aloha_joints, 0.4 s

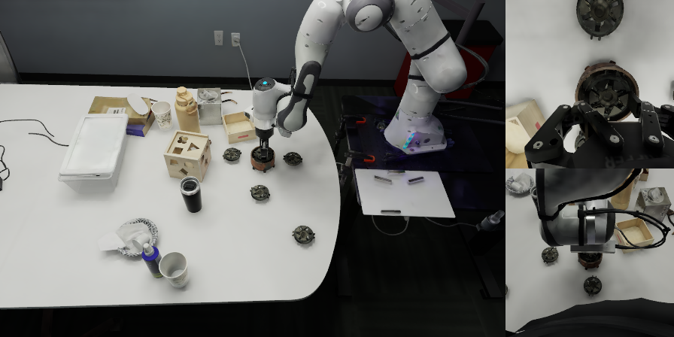R joints 1 42 -1 -124 -4 166 2, 528 7 73, -2 -1 -100, 0 100 -1, 59. Camera 533 977 1140, 3 -64 -77, -100 -4 0
[0.015, 0.735, -0.016, -2.164, -0.061, 2.889, 0.041, 0.67]

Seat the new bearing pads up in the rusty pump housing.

[0.012, 0.774, -0.016, -2.142, -0.061, 2.921, 0.039, 0.21]
